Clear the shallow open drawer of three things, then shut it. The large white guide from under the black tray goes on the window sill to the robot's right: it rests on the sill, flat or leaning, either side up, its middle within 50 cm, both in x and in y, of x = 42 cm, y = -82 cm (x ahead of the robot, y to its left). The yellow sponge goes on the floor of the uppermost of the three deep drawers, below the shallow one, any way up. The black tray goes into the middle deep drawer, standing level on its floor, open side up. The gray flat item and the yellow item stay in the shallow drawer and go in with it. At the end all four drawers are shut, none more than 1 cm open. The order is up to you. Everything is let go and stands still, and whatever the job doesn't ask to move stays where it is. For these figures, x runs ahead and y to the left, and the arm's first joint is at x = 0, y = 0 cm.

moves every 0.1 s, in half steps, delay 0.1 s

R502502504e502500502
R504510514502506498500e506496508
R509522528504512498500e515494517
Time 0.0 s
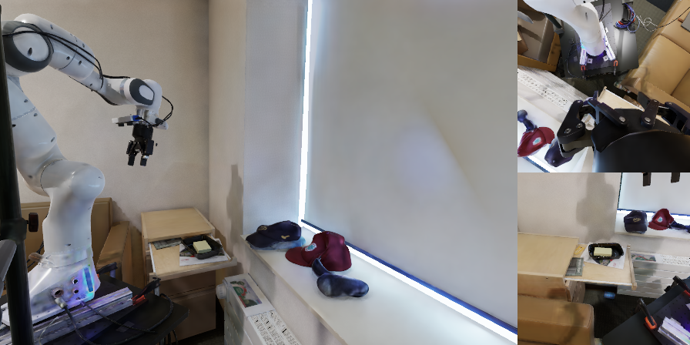C507 R380529498490596474419507558086e351451404

R514538548506522496500e525490529
R518556565506532494500e535486543
R521574579506540494500e544482555
R523590589506548494500e550482570
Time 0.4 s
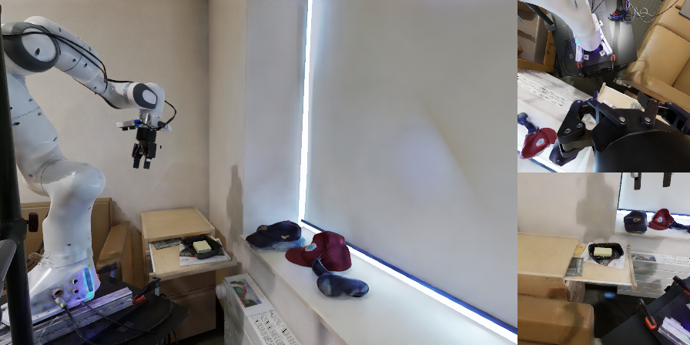C507 R382534505489597478425507566086e354450407

R525604597508554492500e553484580
R529616601508562490500e555488590
R529626603508566490500e553492600
R531636599506572488500e551498608
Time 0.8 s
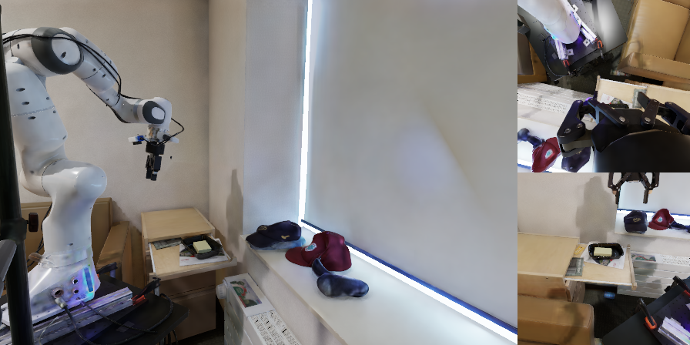C507 R386549520488598487446505584086e361448418

R533644595506576488500e546504616
R537652589508578486500e540510621
R539656579509580484500e534518625
R542656569511580484500e526526625
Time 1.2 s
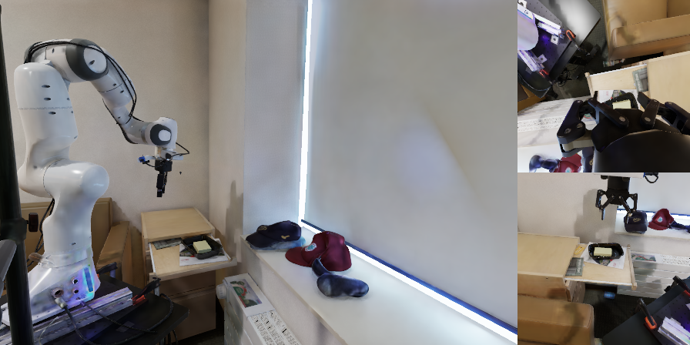C507 R390570534491599496481502598086e367448435

R544652559511580482500e518534625
R547648548513578482500e510540622
R549640538515576480500e500546620
R551630528515572480500e492550614
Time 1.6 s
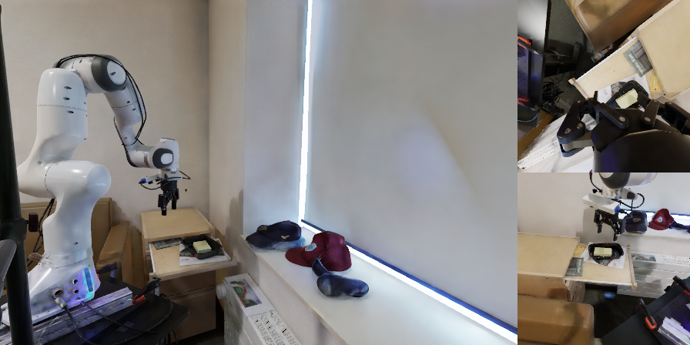C507 R397592544498600505521495598086e370453453

R551618518517568481500e489554606
R552604512519562481500e483554598
R550592506521556483500e481554587
R546578499521550485500e478554577
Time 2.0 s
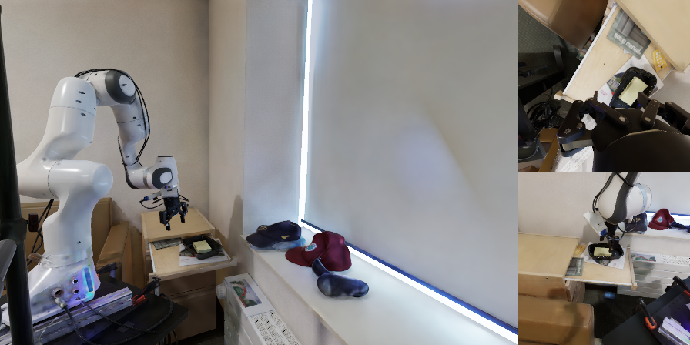C507 R404610547511599513552484584086e369460468

R542564497520544487500e478550565
R536550495518538487500e476544555
R530536495516532491500e479538543
R522524495514524492500e481528531
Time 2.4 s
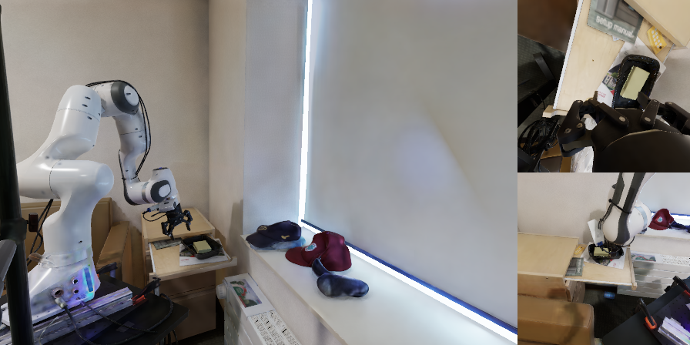C507 R410620547521596519566472569086e367467478

R516514497510516494500e487518520
R510504494506512496500e490508510
R506500494504508498500
R502496496
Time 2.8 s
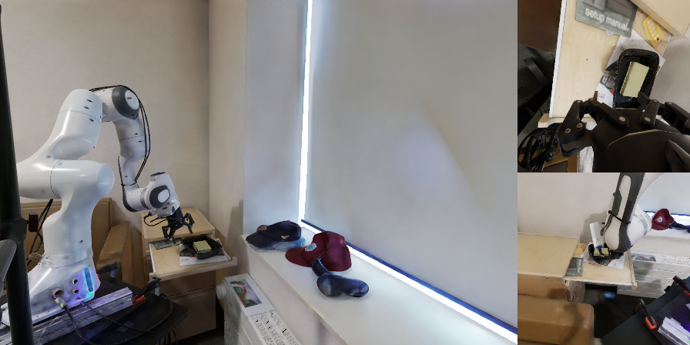C507 R412623547525595521571467563086e365471482

R502496496
R502496494
R502496494
R500496494
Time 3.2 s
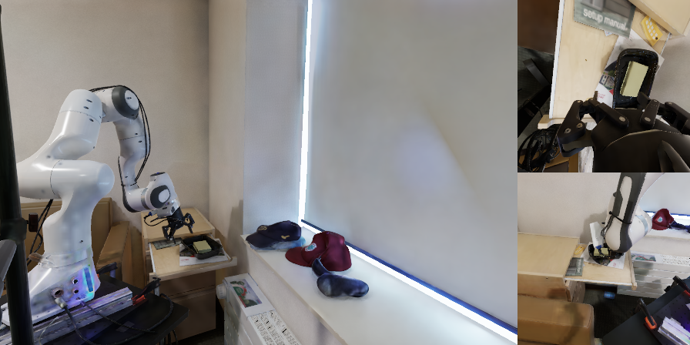C507 R412623547525594522571467562086e365471482

R498498494
R498498496
hold
hold
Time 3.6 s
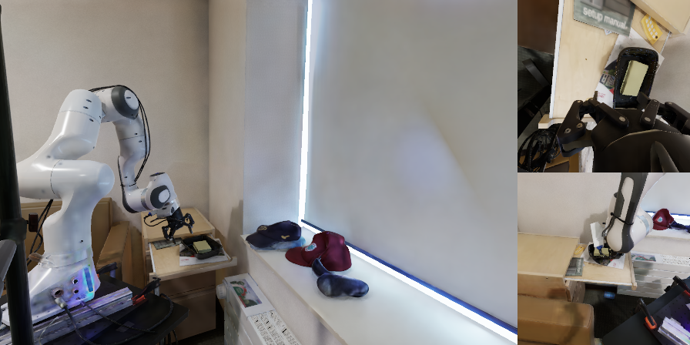C507 R412623546526594522572466561086e364471482

hold
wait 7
R510522506500502500460
R520542509500502500460
R526558513500504500460
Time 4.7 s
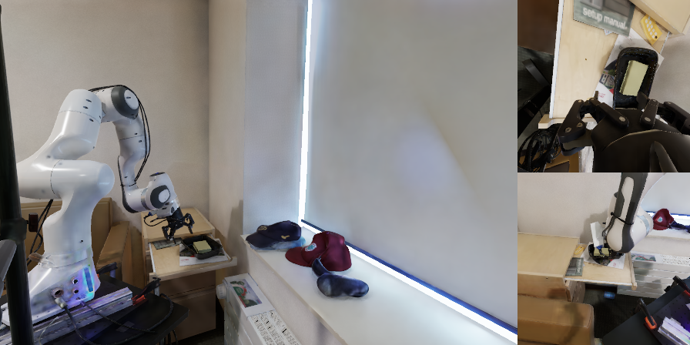C507 R412623546526594522572466561079e365471483

R527568517500504500468
R525570521500502500477
R519566523500502500486
R513560522500502500495
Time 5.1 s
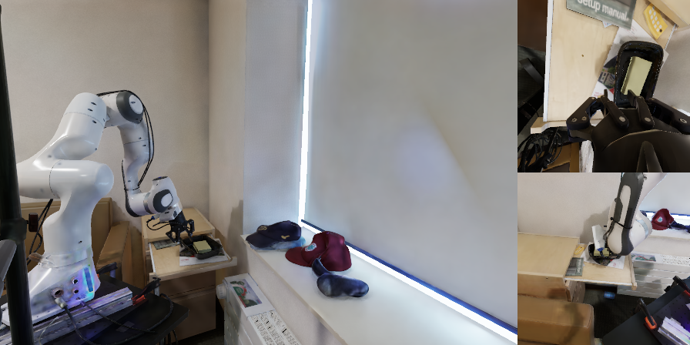C507 R416628546526594521572467560044e367475486

R509552522
R507546520
R507544518
R507544516
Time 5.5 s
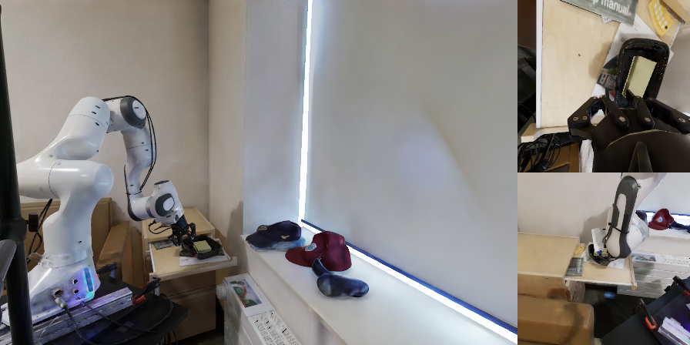C507 R417632548527594521572466560042e368479489

R507542516
R506538514
R504532512
R502528512
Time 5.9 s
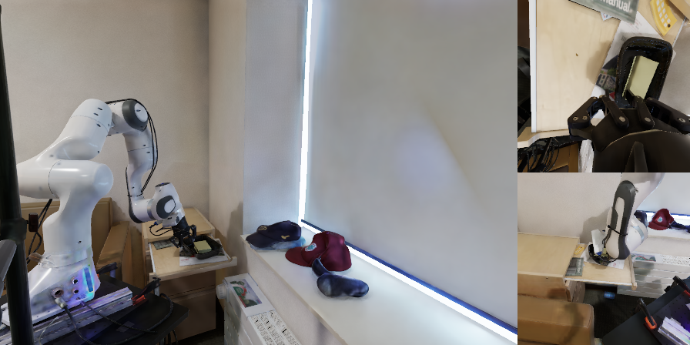C507 R418635549527594521572466560042e369481491

R502526510
R502524510
R502524508
R502522508
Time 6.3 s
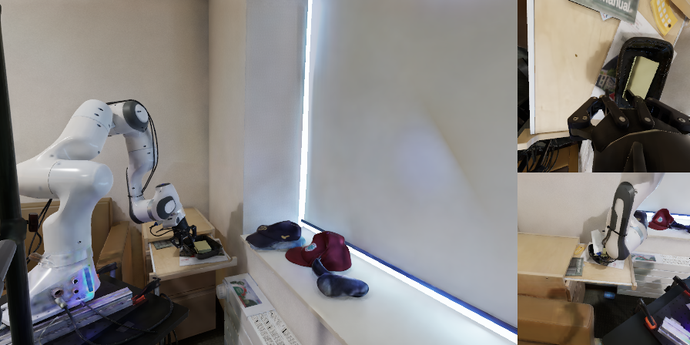C507 R418636549526594521573466560042e369482491

R502516506
R500510504
hold
hold
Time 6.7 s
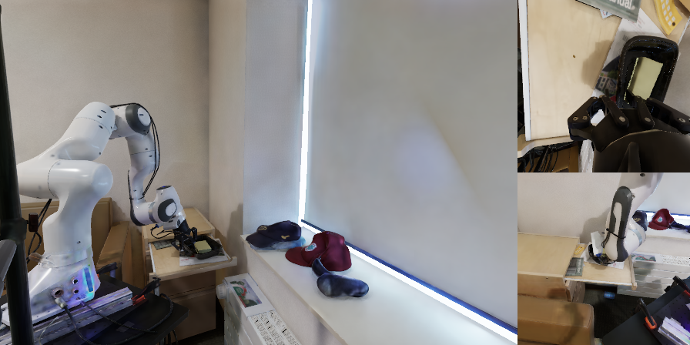C507 R418638550526594521573467560042e370485493

R500496498
R500494498
R500494498
R500494498
R500494498
R500494498
R500494498
R500494498
R500496498
R500496496
R500498496
R500498494
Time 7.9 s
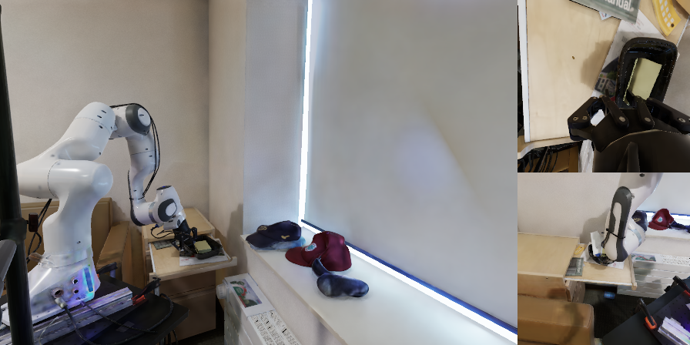C507 R418638550526594521573466560042e370485493

R498498494
R498500494
R498500496
hold
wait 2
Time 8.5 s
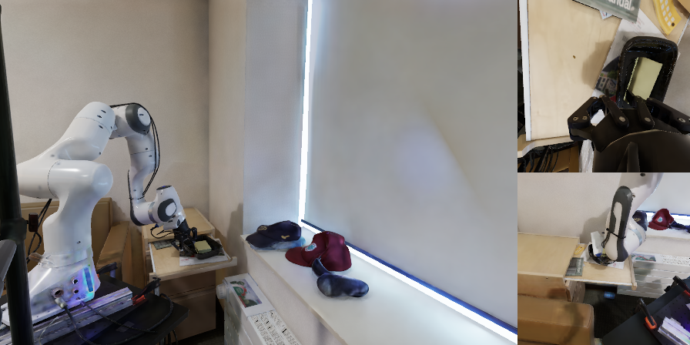C507 R418638550526594521573466559042e370484493

hold
R500500500500498500460
R500500500500498500460
R500500500500500500460
R500500500500500500470
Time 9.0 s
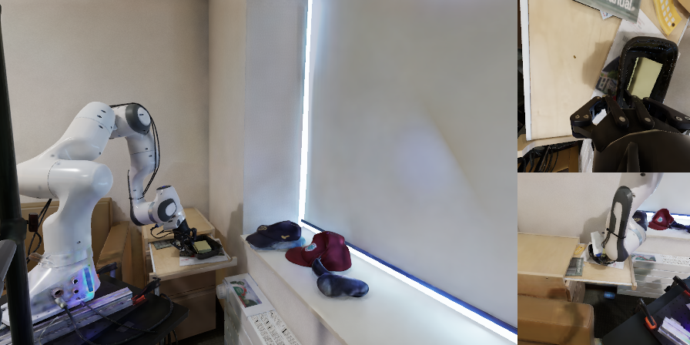C507 R418638550526594521573467560026e370484493

R500500500500500500479
R500500500500500500487
R500500500500500500489
R500500500500500500489
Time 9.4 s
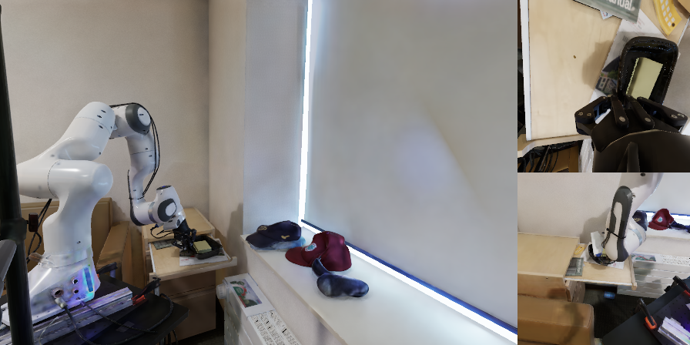C507 R418638550526594521573467560010e370484493

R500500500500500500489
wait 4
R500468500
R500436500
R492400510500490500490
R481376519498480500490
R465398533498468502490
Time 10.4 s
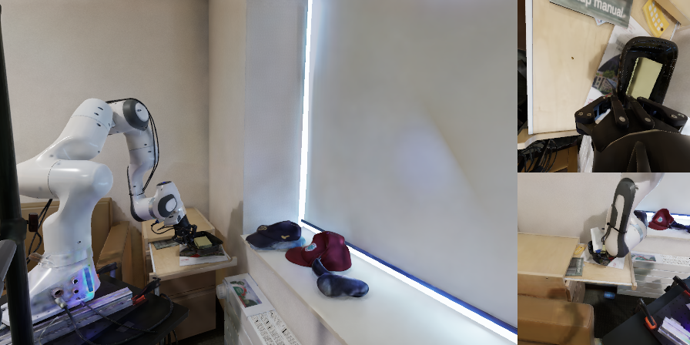C507 R418631552526594523572465561010e370479489

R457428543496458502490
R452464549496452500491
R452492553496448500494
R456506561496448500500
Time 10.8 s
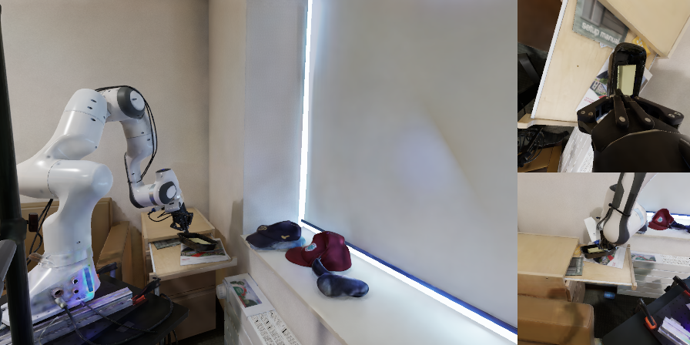C507 R412618558521594527558466574000e371471481

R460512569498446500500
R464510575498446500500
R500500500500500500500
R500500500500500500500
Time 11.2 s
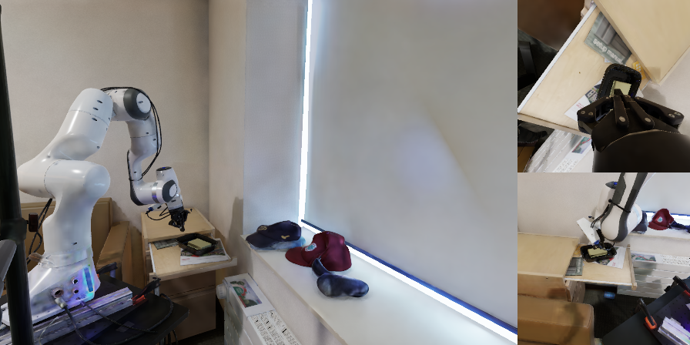C507 R405617566513594531538466586000e377470480

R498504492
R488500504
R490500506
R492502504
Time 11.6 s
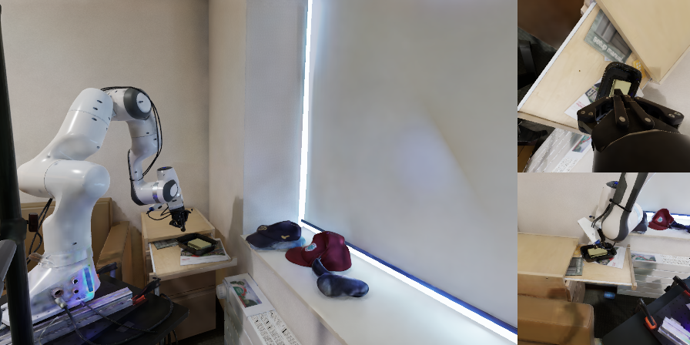C507 R406617565514594531539466586000e377470480

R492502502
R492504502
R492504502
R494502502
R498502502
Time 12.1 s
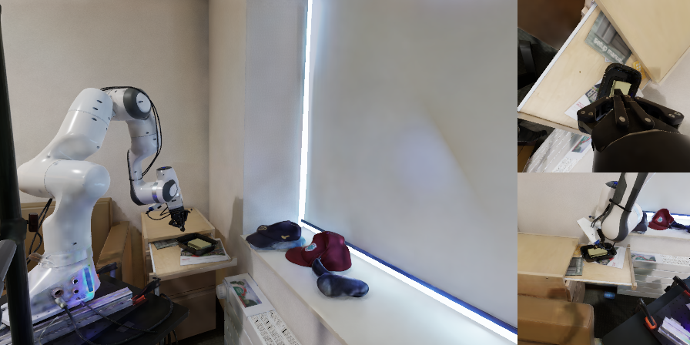C507 R405617565514594531538466586000e377470480

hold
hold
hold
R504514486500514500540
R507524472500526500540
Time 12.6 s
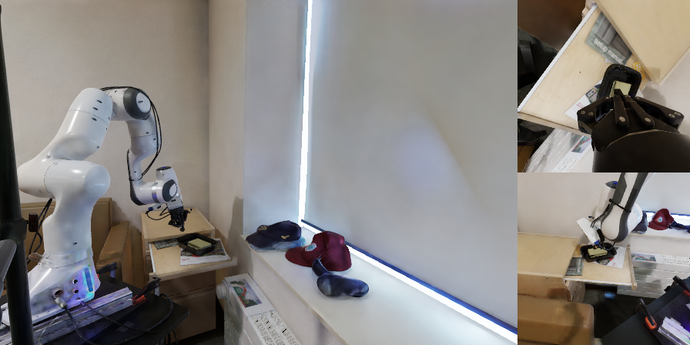C507 R405617565513594531538466586001e376470480

R507534458500536500539
R507542454500540500531
R511558462500538498522
R519566473500534498514
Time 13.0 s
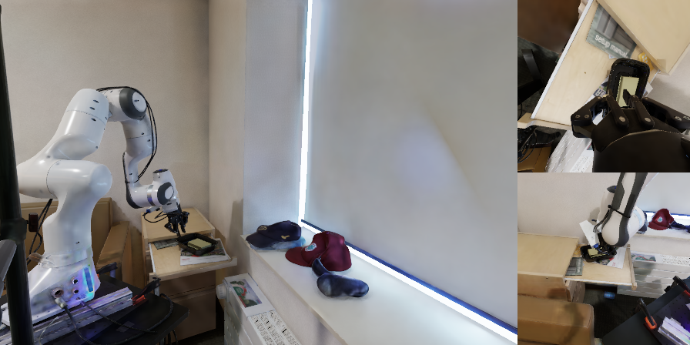C507 R405621559517595528552467579032e371471482

R522562485502526498505
R524560499502516496500
R526552511502508496500
R523546521
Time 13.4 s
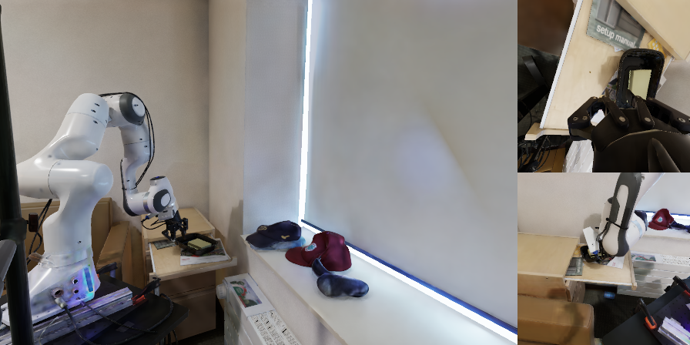C507 R406629554520595525562468572042e368476487

R521540525
R519536525
R519532523
R517532521
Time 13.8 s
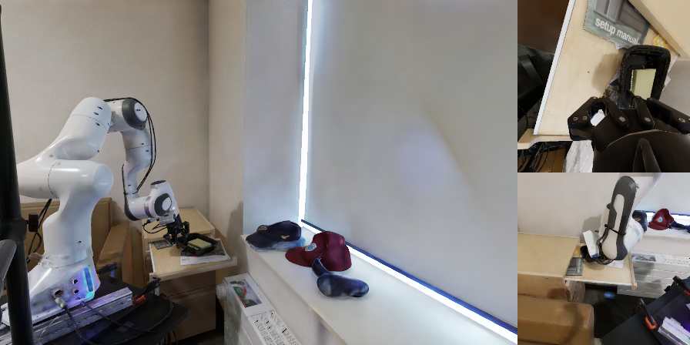C507 R407633555521594525562467572042e368480490

R517532521
R515532521
R511526518
R509522516
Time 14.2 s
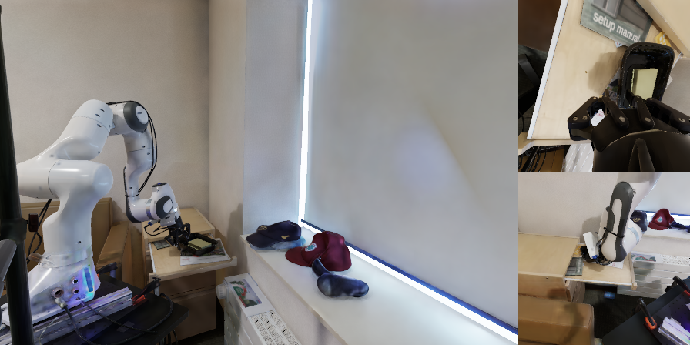C507 R409636556522594525561467571042e369482492

R508516514
R506514514
R506512514
R506512514
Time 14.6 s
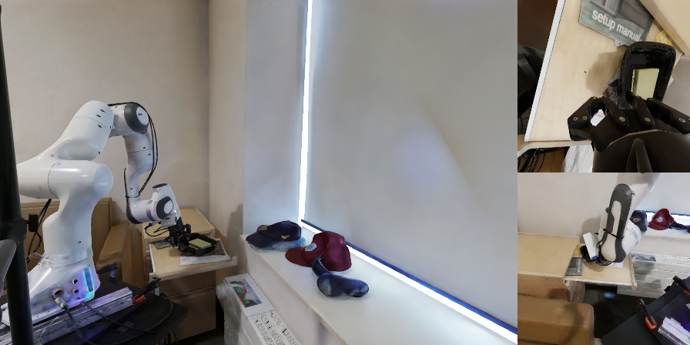C507 R409637556522594525561466571042e369484492

R506512512
R504510508
R502506504
hold
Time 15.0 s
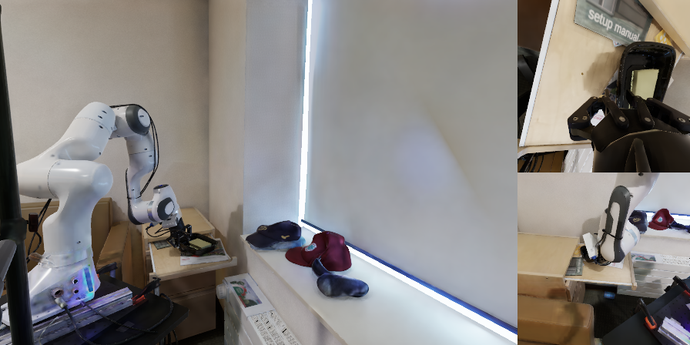C507 R410638558522594526562466571042e370485493

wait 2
R498496498
R498496498
R498496498
R498496498
R498496498
R498496498
R498496498
R498496498
R498496498
R498496498
R498496498
R498498498
hold
R500498496
R500498496
R500498496
hold
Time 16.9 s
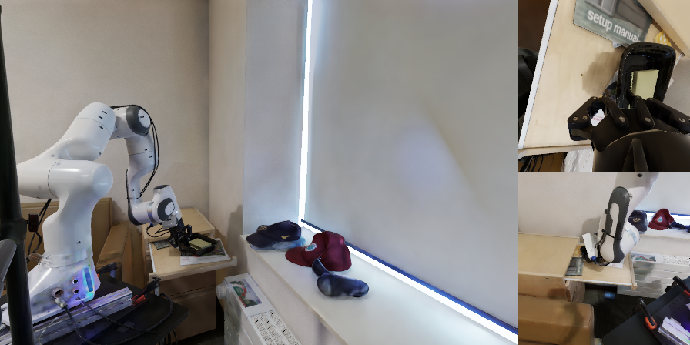C507 R410638558522594526562466571042e370485494

R500500498498500500460
R500500498498500500460
R502500500498500500461
R502502498498500500470
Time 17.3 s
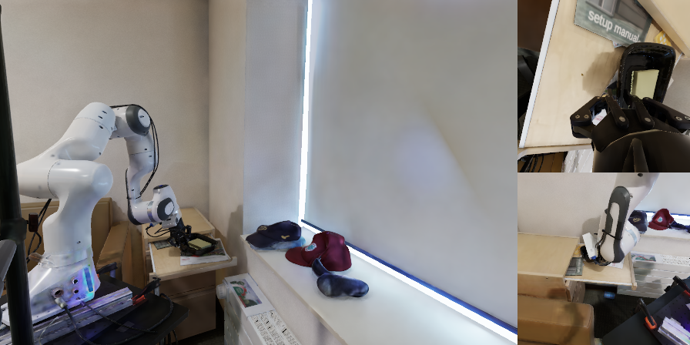C507 R409638558522594526562466571025e370485493

R502502498498500500479
R502502498498500500488
R502502498498500500489
R502502498498500500489
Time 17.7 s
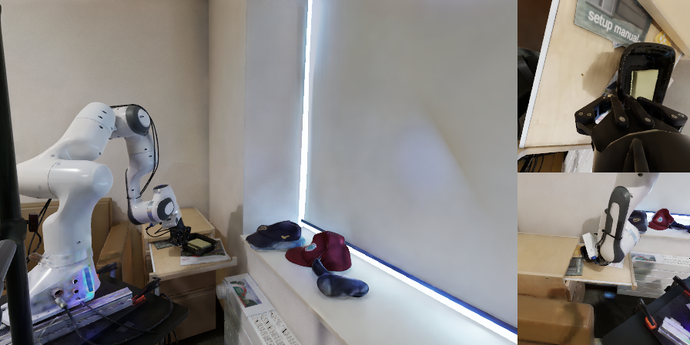C507 R409638558522594526562466571010e370485493

R502502500500500500489
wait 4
R502470500
R502440500
R494402510500492500490
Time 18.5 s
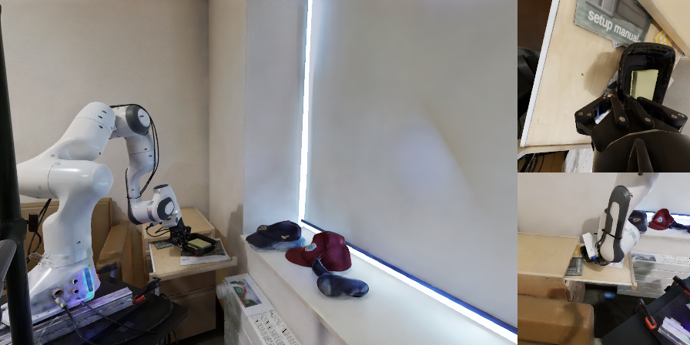C507 R410637558522594526562466571010e370484492

R485374520500482500490
R469390531500466500490
R461418539500456500490
R457456545498450500490
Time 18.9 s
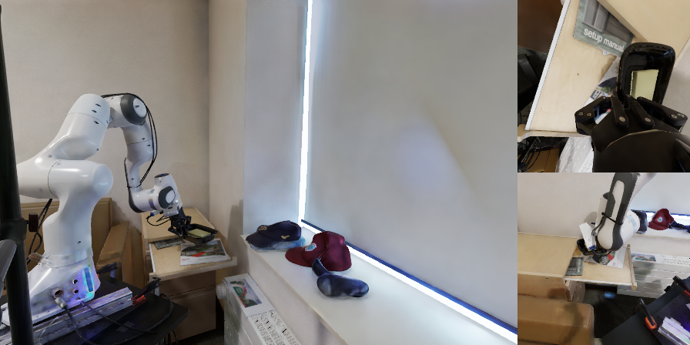C507 R408623563520594527557466575010e370475486

R460482549498446500490
R464496559500444500490
R466498567502444500490
R468500573502444498490
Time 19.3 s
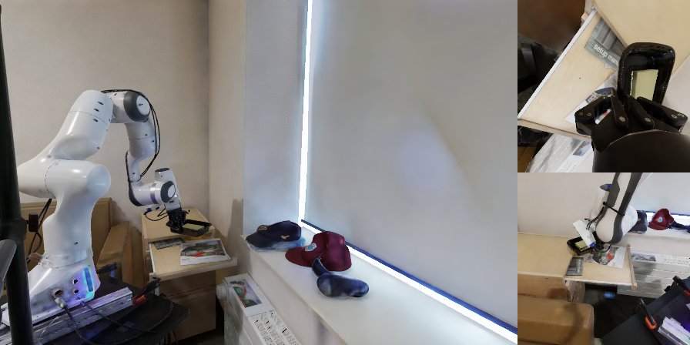C507 R401619568512595530536468587010e375472483

R468504577502444498490
R465508579502444498490
R465512581502446500490
R467514581504446500490
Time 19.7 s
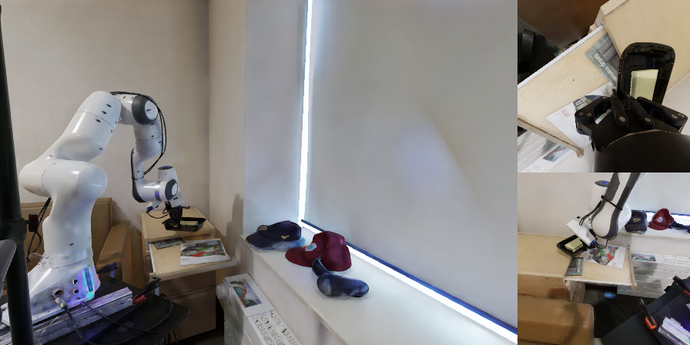C507 R395618576504595531511468594010e383474482

R467514583504446500490
R467514583504446502490
R465512583504446502490
R465518585504446502490
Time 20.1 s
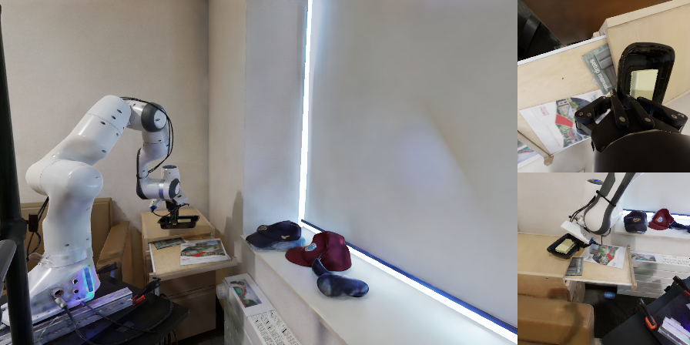C507 R389618585496595531486469594010e390479484

R467522585504446502490
R478522569506462502490
R488538556506476502490
R499548540506486502490
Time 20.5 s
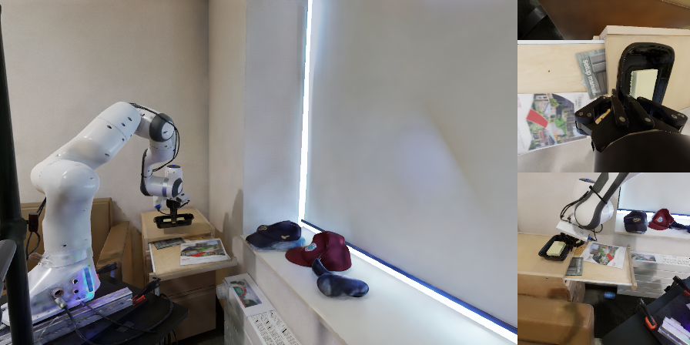C507 R384619593488595528465470588010e396485486

R499552532504490502490
R499548528506492500490
R501540528506494500490
R501532528506494500490
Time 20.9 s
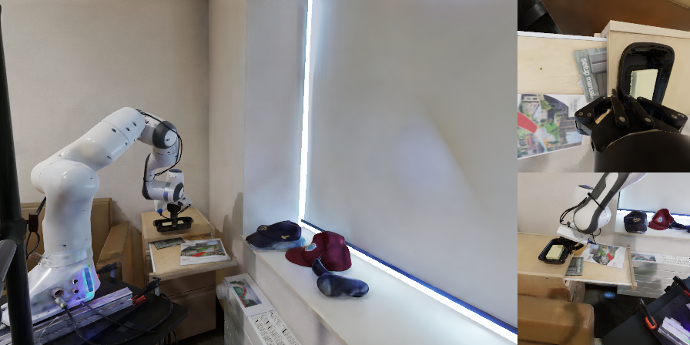C507 R383626594486595527461470587010e398491488

R501528528506494500490
R501526528506494500490
R499528528506496500490
R499526526506496498490
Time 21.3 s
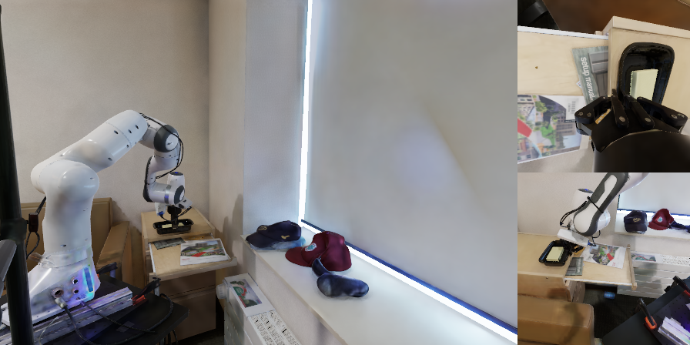C507 R383629595486595527459469586010e399494490

R499524522506496498490
R499524518506496498490
R501522516
R502522514
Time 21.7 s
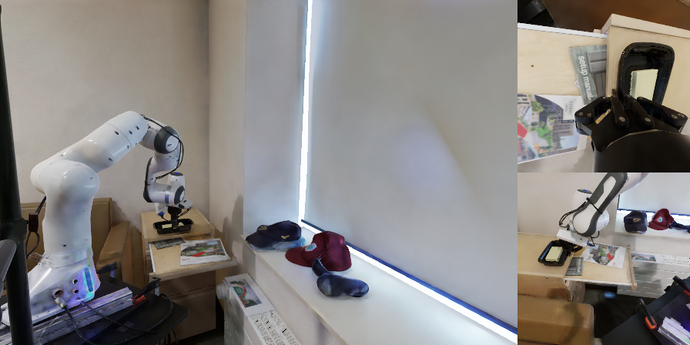C507 R383629596486595528458469585010e399495490

R502522514
R502522514
R502522514
R502518510
R502512506
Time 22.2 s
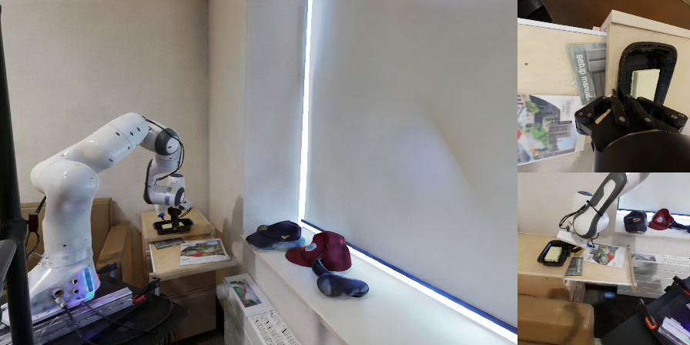C507 R383630598485594529457467584010e399496491

R502512500
R502512498
R502512496
R502512496
R508482486498504502540
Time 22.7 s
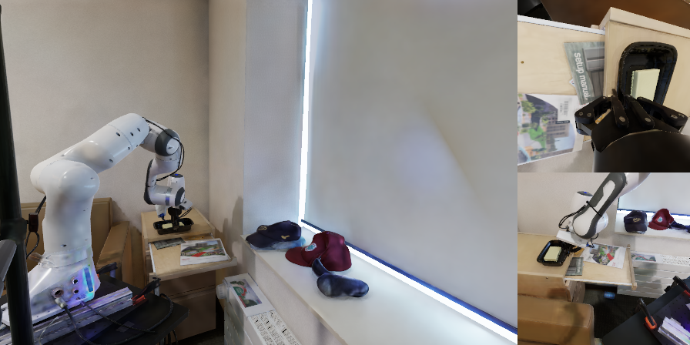C507 R383630599486594530457467584010e399497491

R515454476498504502540
R537440463494518502540
R556426452490530504539
R566434446486542506530
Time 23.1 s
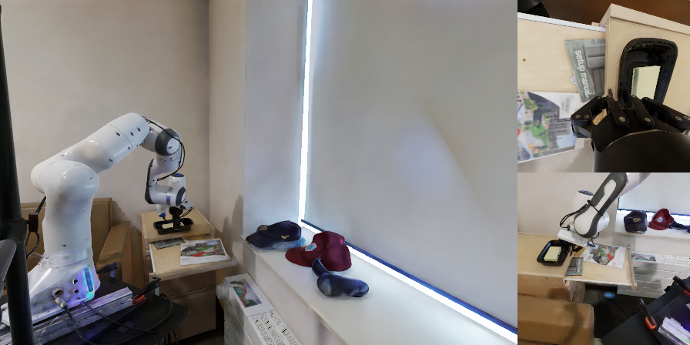C507 R386629598486594530459467585032e400496490

R568448442482550507522
R566464442480554507513
R564476444480556509505
R562482448482558509500
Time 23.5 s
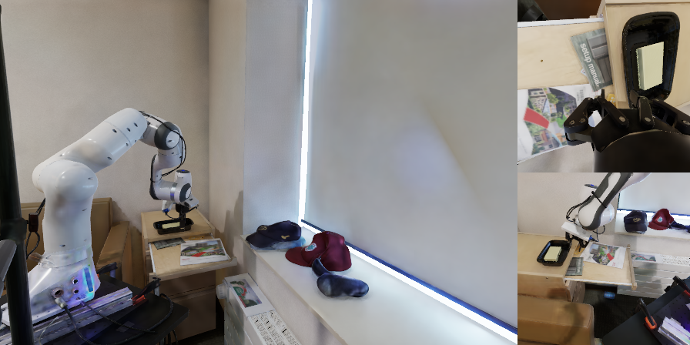C507 R397626594490596527479471593058e401491487

R562482450482558507500
R562482452482558507500
R561480456480556507500
R561478460482556507500
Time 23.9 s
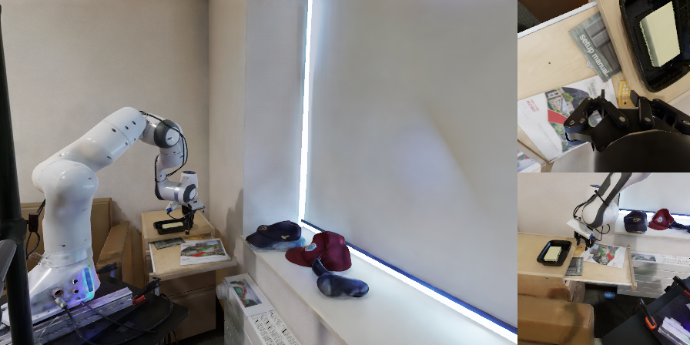C507 R407628589493597523505478597058e402491486

R561476464482558507500
R561478466482558509500
R559480468482558509500
R559480468482558509500
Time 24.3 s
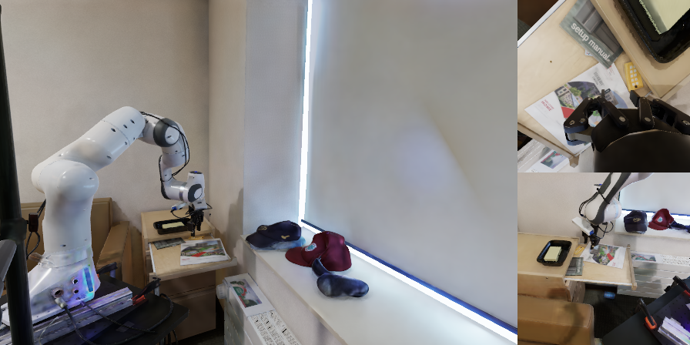C507 R418629584495598517530485594058e402490486

R557482470484558509500
R555486472484558509500
R555490474484558509500
R555492476484558511500
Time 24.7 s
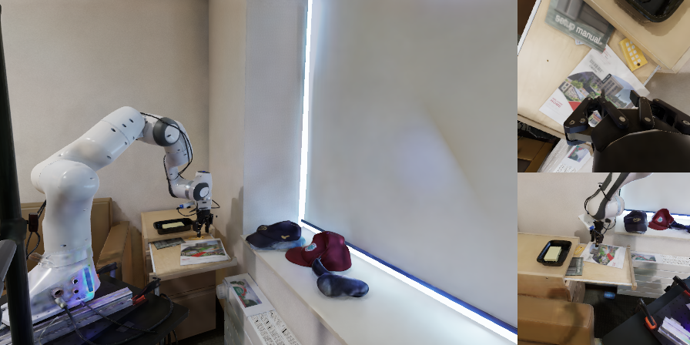C507 R429629580496599510554493584058e402491486

R555496480486558512500
R555498480486558512500
R555500482486558512500
R555500482486558512500
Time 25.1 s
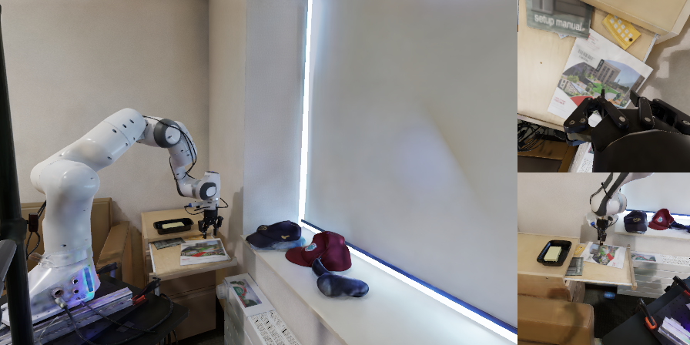C507 R439630576495600504573500568058e404493487

R555500484486558512500
R554504486486558512500
R552508486486558512500
R532504495490544510500
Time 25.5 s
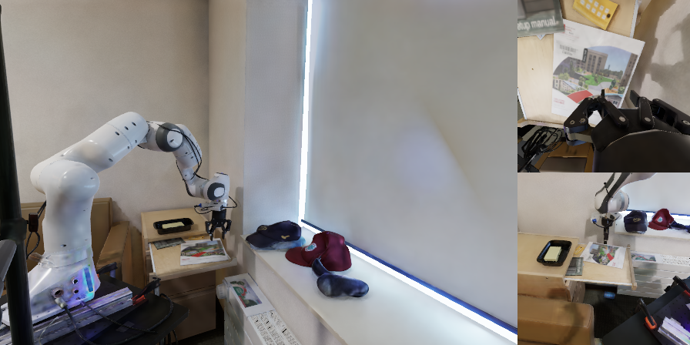C507 R450632572493600499588507547058e406498488

R516516501494532510500
R500524506498522508500
R494528506498518508500
R494524504498516508500
